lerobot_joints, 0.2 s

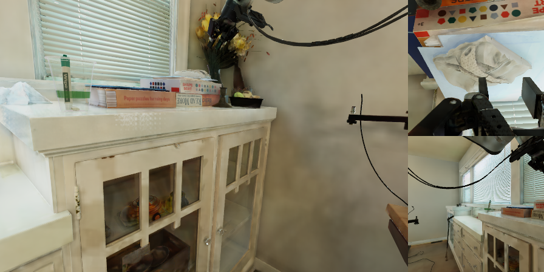R joints -19 19 -3 -84 -2 144 4, 760 -309 243, 59 -26 -77, 40 92 0, 39. Camera 396 509 63, 42 -89 -20, -90 -44 6
{"j1.pos": -19.0, "j2.pos": 18.9, "j3.pos": -3.3, "j4.pos": -83.8, "j5.pos": -1.8, "j6.pos": 143.8, "j7.pos": 3.8, "grip.pos": 44}

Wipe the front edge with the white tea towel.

{"j1.pos": -19.5, "j2.pos": 19.0, "j3.pos": -2.5, "j4.pos": -83.6, "j5.pos": 0.2, "j6.pos": 144.1, "j7.pos": 1.0, "grip.pos": 43}
